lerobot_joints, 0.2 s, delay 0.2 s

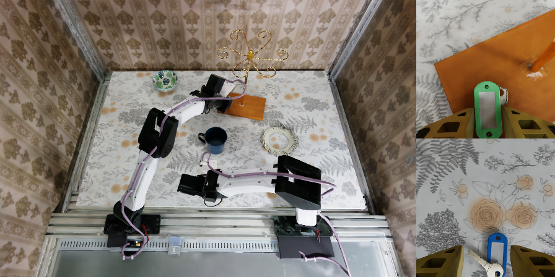R joints 76 107 67 -38 27 75, 151 38 47, 48 7 -87, 2 -100 -7, 36. L joints -35 140 112 -18 4 6, 532 -39 57, 55 -43 -72, -62 -78 0, 20. Camera -178 12 966, 49 2 -87, 2 -100 -2
{"right_j1.pos": 75.9, "right_j2.pos": 106.9, "right_j3.pos": 66.6, "right_j4.pos": -37.9, "right_j5.pos": 27.1, "right_j6.pos": 74.9, "right_grip.pos": 39, "left_j1.pos": -34.9, "left_j2.pos": 140.2, "left_j3.pos": 112.3, "left_j4.pos": -17.8, "left_j5.pos": 4.3, "left_j6.pos": 5.8, "left_grip.pos": 22}

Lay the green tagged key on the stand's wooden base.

{"right_j1.pos": 76.7, "right_j2.pos": 108.3, "right_j3.pos": 68.9, "right_j4.pos": -43.8, "right_j5.pos": 27.3, "right_j6.pos": 76.9, "right_grip.pos": 39, "left_j1.pos": -34.8, "left_j2.pos": 146.2, "left_j3.pos": 119.6, "left_j4.pos": -19.9, "left_j5.pos": 4.3, "left_j6.pos": 5.8, "left_grip.pos": 17}
